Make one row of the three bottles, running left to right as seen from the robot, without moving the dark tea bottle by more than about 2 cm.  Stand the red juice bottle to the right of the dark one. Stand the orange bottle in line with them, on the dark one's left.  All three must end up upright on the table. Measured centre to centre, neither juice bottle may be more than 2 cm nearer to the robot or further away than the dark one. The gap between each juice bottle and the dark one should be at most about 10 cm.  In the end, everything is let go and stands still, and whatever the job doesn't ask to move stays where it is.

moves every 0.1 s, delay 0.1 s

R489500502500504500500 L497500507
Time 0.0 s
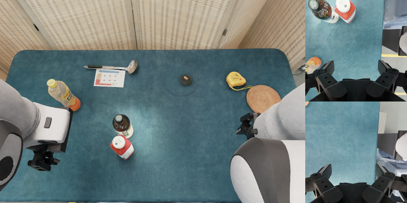C567 R562634271500600497500497400085e562548154 L439635274498600498498498400085e437547158

R478500504500508500500 L494500515
R463501506500511500500 L490501524
R453502508500511500500 L486503532
R451504509500510500500 L483505535
R450505510500510500500 L481507538
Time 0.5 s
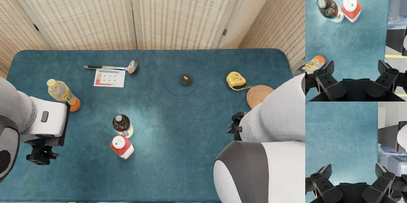C567 R554634271501600498491498400085e561547155 L437633279499600501500501400085e437546161

R450507511499510501500 L480508539497502501500
R452508512498510501500 L481508538497502501500
R451510513498510501500 L481508538498503501500
R450511513498510502500 L481508538498503501500
R451511513497510502500 L481507536498503501500
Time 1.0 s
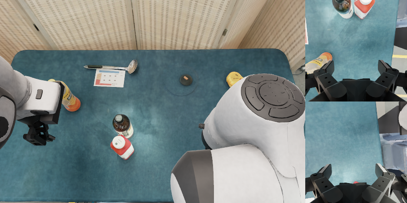C567 R537634273501600500480501402085e559546157 L432634291500600500500500400085e437542174

R450512513497510502500 L480508536498502501500
R449512513497511501500 L480508537498502501500
R450512513498510501500 L480509537498503502500
R448514512498510501500 L481510537498503502500
R447515512497510502500 L481511538498503502500
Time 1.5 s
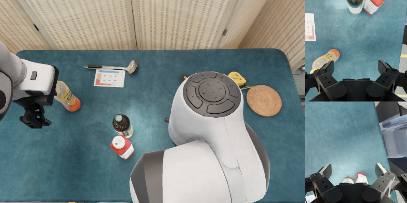C567 R520637275501600501469501405085e557544165 L427635302501600501500501400085e436540186

R449515511497510502500 L481511537498503501500
R448516511497511502500 L480511537498503501500
R448517512497511502500 L480512538498502501500
R449518511497510502500 L481512537
R449519512497510502500 L482513537
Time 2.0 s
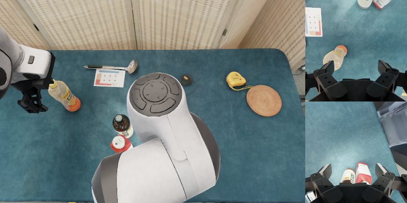C567 R503640277501600502458502409085e554542174 L421637313500600501500501400085e435540199

R450521512497510502500 L483515538499503500500
R453521513498510501500 L484515536
R458523513498509500500 L485516534
R464523513498509499500 L487516530
R470521512498508499500 L490515527
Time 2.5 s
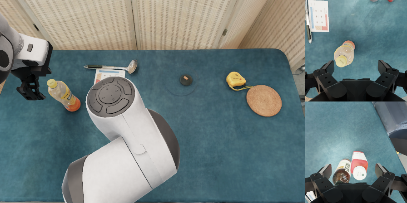C567 R486645278499600501447501415085e551540186 L415640324499600501499501400085e434541210

R475519512498506500500 L492513523
R479516511498505500500 L494512520
R485513510499504500500 L496509516
R488512508499504499500 L496509513
R490512507499505499500 L497509511
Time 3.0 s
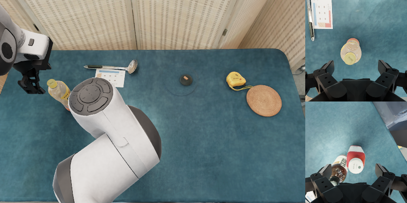C567 R478650280499600500442500419085e549541195 L413643330498600500499500400085e434543217

R490512507499505499500 L497510511
R490513507499505499500 L497510511
R490513507499505499500 L496511511
R490513506499505500500 L496510511
R492511506499503500500 L497509509
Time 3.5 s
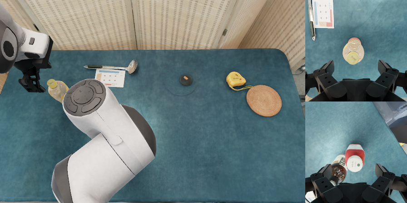C567 R475652281500600501438500422085e549541198 L412645332498600500499500400085e433544219

R494509505 L498508508
R496507505 L499507507
R497506505 L499506506
R497506505 L499506505
R497506504 L499506505
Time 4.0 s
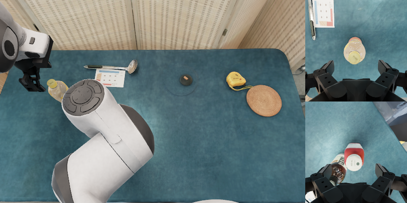C567 R474653281500600500436500423085e548541201 L411645332498600500499500400085e433544221

R498505503 L499505505
R499503502 L499504504
L500502503
hold
R501498499
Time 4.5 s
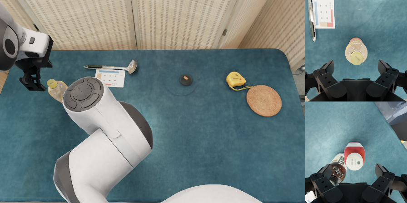C567 R474655282500600499436499423085e548542204 L411647334500600499498499400085e433545223

R501498498 L501498499
R501499498 L501498498
R502499499 L501499498
R502499499 L501499497
R502499499 L501499497
R502499499 L501499497
R502499499 L501499497
R502499499 L501499497
R502499499 L501499497
R502499499 L501499497
R502499499 L501499497
R502499499 L501499497
R502499499 L501499497
R502499499 L501500497
R502500499 L501500497
R502501498 L501501497
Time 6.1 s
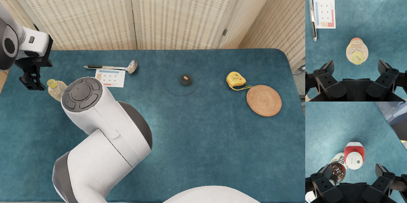C567 R473654282500600500436500423085e548542204 L411647334500600500498500400085e433545223

R502501498
R501501499
hold
hold
hold
R499507500500500500480 L499506501500500500469
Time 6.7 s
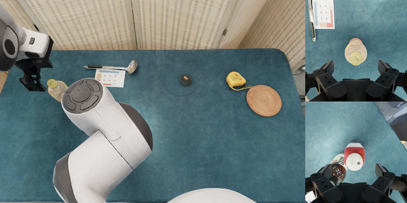C567 R474655282500600500436500423085e548542203 L411647333500600500498500400085e433545222

R498513500500500500480 L499512501500500500469
R497517500500500500481 L499515501500500500470
R495519501 L499517502501500500486
R493519501 L498517504
R492519502 L498516506
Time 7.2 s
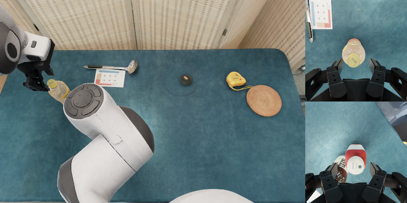C567 R475657281502600501436502424064e548542203 L411649332500600499498499400054e433545222

R491520503 L498515507
R491518503 L498513508
R491518503498500502500 L498514509
R491518503498500502500 L498515509
R491515503 L498513509
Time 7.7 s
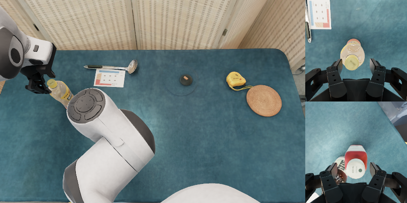C567 R476661281502600502436503424064e548542205 L412652331500600499498499400054e433545222

R490513503498500503500 L498512509
R491510503498500503500 L498509510
R491509503 L498508510
R491508503 L498507510
R491509503 L498507510
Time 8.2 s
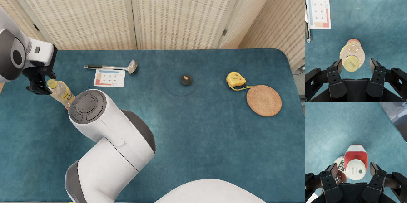C567 R475662281502600501435502424064e548542206 L412653331500600499498499400054e433545223

R492508502 L498507508
R493506502 L498505507
R495503502 L498502505
R496499503 L498499504
R498496503 L498497504
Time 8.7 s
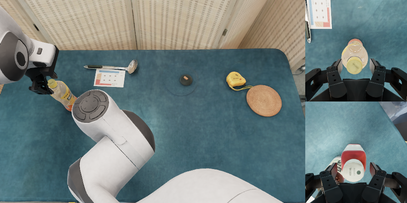C567 R474665281500600499435499424064e548543209 L411656333500600500498500400054e433546225

R499496502 L499497502
R501497500 L499498500
R502498499 L499499498
R503499498 L499500497
R503499498 L500500497
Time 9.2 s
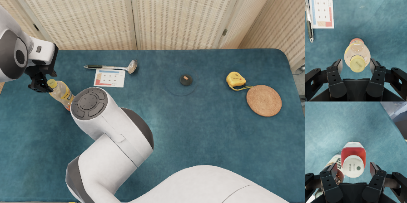C567 R472664282499600500435499424064e548543210 L411655334500600501497501400054e433546225

R503499499 L500500498
R502499499
R502499499
R501498500
R501498500
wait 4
R501499500501500499460 L501500500500500500460
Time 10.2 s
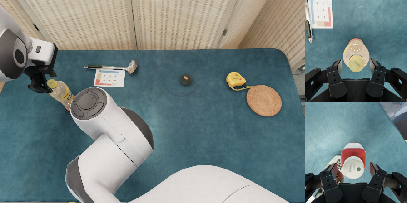C567 R473664282499600499435499424064e548543210 L411655334500600500498500400054e433546225

R501499500501500499460 L501500500500500500460
R501499499500500499460 L501500500500500500460
R501499499500500500460 L501500500500500500462
R501499499500500500463 L501500499500500500472
R501499500500500500463 L501501499500500500472
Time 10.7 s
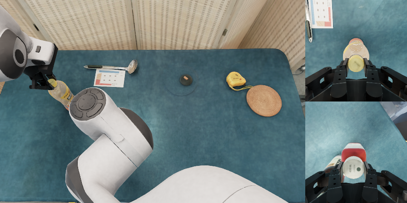C567 R473664282500600500435500424038e548543210 L411655334500600500498500400028e433546225

R501499500500500500463 L501501499500500500472
L500500499
L501500499
L500500499
L501500500
R500495499 L500496500
R500491499 L500492499
R499483498 L500484500
R498476498 L500477500
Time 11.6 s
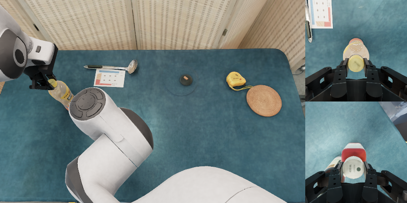C567 R474664282501600499435500424038e548543209 L411655333500600500498500400028e433546225

R497469497 L500470500
R495466495 L500466499
R494473496500498503490 L500472498
R494481497500498503490 L500481497
R494490499500498503490 L500489497
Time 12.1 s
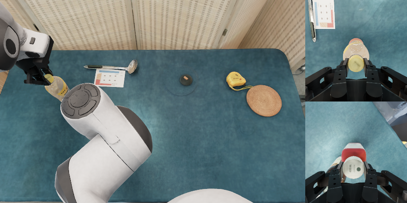C567 R475656280502600500434502425038e548542203 L411647334501600500497500400028e433545223

R494496500499498503490 L499495497
R495498500499498503490 L499496497
R495498500499498503490 L499496497
R495498501499498502490 L499496497
R496498502 L499496497
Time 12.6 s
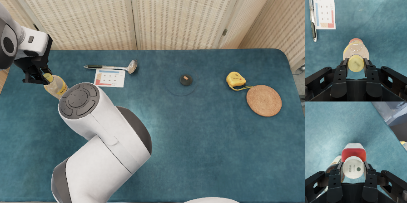C567 R474654280501600500435501424038e548541201 L411646334501600500497500400028e433545223

R497498502 L499496497
R497499502 L499498498
R498499502 L499499498
L499501498
L499502498
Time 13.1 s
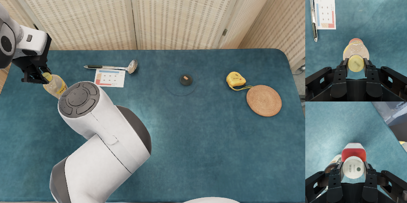C567 R473654280500600500436500423038e548541201 L411645334501600500497500400028e433545222

L499502498
L499502499
L499501499
hold
hold
hold
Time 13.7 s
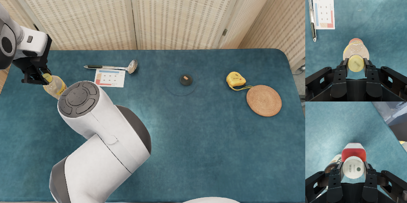C567 R473654280500600500436500423038e548541201 L411645333501600500497500400028e433545221

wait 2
R509501498 L509500493
R519501496 L517501485
R533501496 L528501476
R545501495 L535500469
R552499495 L537499467
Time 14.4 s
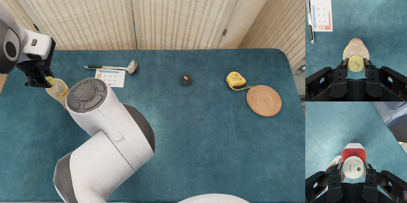C567 R476655281499600497436497423038e549541201 L415646330500600499498499400028e434544218

R553496503503501499490 L538498465
R550494510504501499490 L537498465
R545494515504501499490 L535499466
R536496524504501499490 L535499466
R527498530503500499490 L535500466
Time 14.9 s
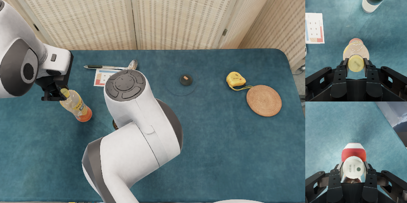C567 R492655286499600497436497423038e550541197 L430645318500600499497499400028e436541206

R521499534 L534500467
R513504538 L533503468
R506509539 L531505472
R502513537 L527506476
R500513529 L519505484
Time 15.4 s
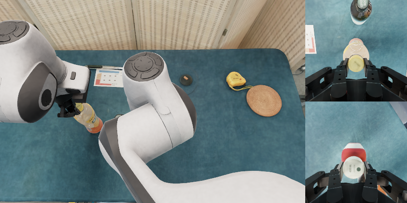C567 R498654296499600500436499423038e552541202 L443646306499600499497499400028e437539196

R499516521 L513509490
R499516515 L509511495
R500515511 L507513498
R501511508 L507510500
R501510506502502498490 L506509502
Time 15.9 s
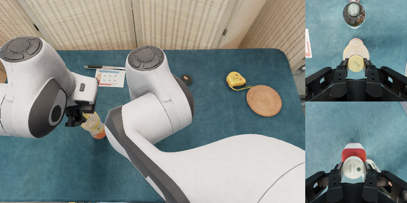C567 R498659302498600498437497422038e552543211 L446650301499600499497499400028e438539193

R501509506502502498490 L506508503
R501509505502502498490 L506508504
R502510505502502497490 L506509505
R502511504502502497490 L506510505
R502511504502502497490 L506510506
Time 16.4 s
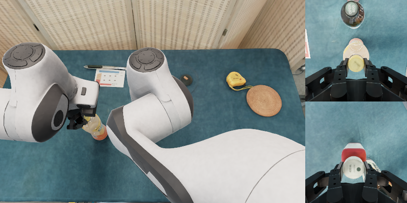C567 R497662302498600498437497422038e552543213 L446652301499600500497500400028e438539193

R501510504502502498490 L506510506
R501508503502502498490 L506508507
R502506503503502498490 L506507508
R502504503503502497490 L506506508
R502503502503502497490 L506505508
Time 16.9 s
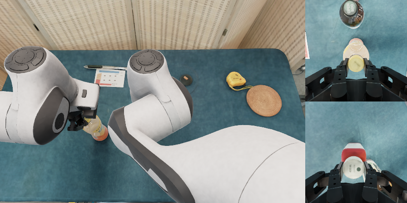C567 R497664303498600498437497423038e552544215 L446654300499600500497500400028e438539193

R502503502502502497490 L506505508
R501503501 L506505508
R500503499 L505503507
R500503499 L503501506
L503500504
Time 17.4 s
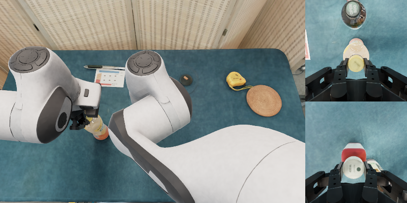C567 R498664304500600499436499424038e552544215 L447655302499600501497501400028e438539194

L502500502
hold
hold
L500500497
L500500497
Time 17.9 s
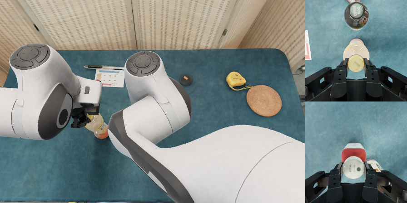C567 R498664304500600500435500424038e552544215 L448655303500600500498500400028e438539196

L500500497
L500500498
L500500498
L500500498
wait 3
R501500499500500500540 L500499499500500500540
R501500499500500500540 L500499499500500500540
R501499499500500500540 L500498499500500500540
R500498499500500500538 L499497500500500500540
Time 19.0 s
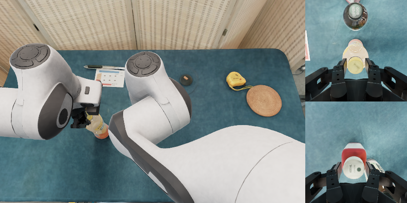C567 R498665304500600500435500424054e552544215 L448655302500600499498499400043e438539196

R500487500500499500525 L498490501501500500536
R499478500500499500512 L498482502501500500525
R503460496 L495467497501500501513
R507443490 L492453491
R509446486 L491456488
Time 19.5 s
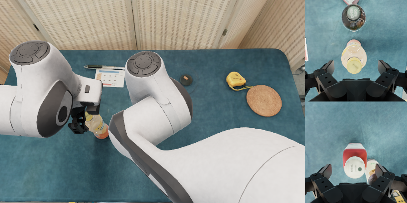C567 R498662304501600501435501424085e552543213 L448653301501600497498497400085e438539195

R509455484 L490464487504500500500
R507470484 L489475487504500500500
R506483484 L489485488503500500500
R506491484497499502500 L489491488
R505492485497499502500 L489493488
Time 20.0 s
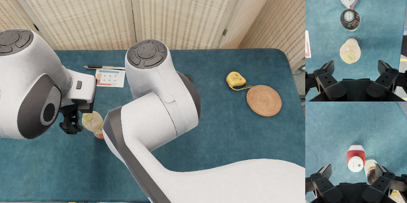C567 R502650301502600502435503424085e552541202 L448643298501600498499498400085e437540187

R505490485497498502500 L489493488
R504489486498498502500 L490492489503501501500
R502489488498498502500 L491492491503501501500
R501489489498498502500 L491493492503501501500
R499490490498498502500 L491494493503501501500
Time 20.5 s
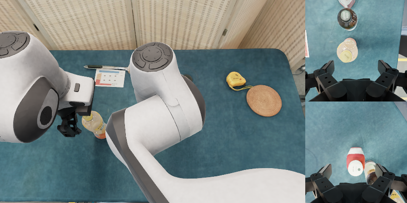C567 R504650299502600502435503424085e552541200 L447642296501600497499497400085e437540185

R499491491498498502500 L491494494503501501500
R498492491497498502500 L491495495503501501500
R499492493 L492495495503500501500
R500494496 L492496497
R500496499 L494498499
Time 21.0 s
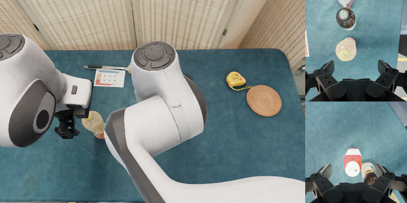C567 R503648297500600500436500423085e552540198 L446641295501600498498498400085e437540183

L496500501
L498501503
R499502501 L499502504
R499502501 L500502504
R499502501 L501502503
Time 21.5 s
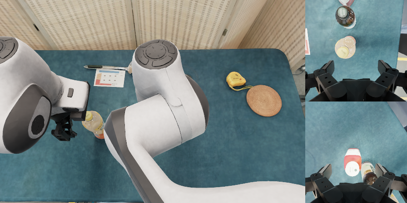C567 R504647297500600500436500423085e552540196 L445640294500600500498500400085e437541180

R498502501 L501502503
R498502501 L501502502
R498502501 L501502502
R498502501 L501502502
R499502501 L501502502
R499502501 L501501502
R499502501 L501500502
R499502501 L501499502
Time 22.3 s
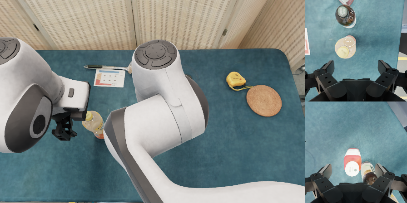C567 R504647297500600500436500423085e552540196 L445641294500600500498500400085e437540181

R499502501 L501498502
L501498502
L501498502
R499499502 L501498501
R499499502
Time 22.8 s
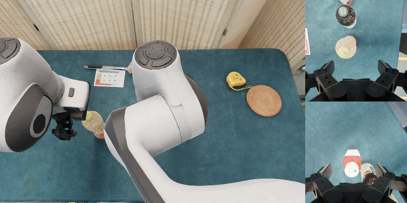C567 R504648296500600499436499423085e552540197 L445641295500600500498500400085e437540181

R499499502
R499499502
R499499502
R499499502
R499499502
hold
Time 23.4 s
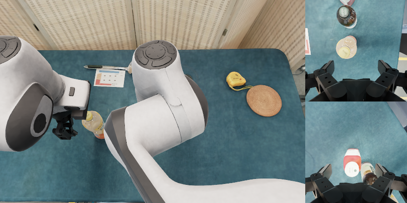C567 R504648297500600499436500423085e552540197 L445641295500600500498500400085e437540181

hold
hold
hold
hold
hold
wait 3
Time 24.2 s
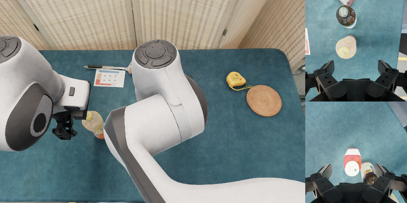C567 R503648297500600499436499423085e552540197 L445641295500600500498500400085e437540181

hold
hold
hold
hold
hold
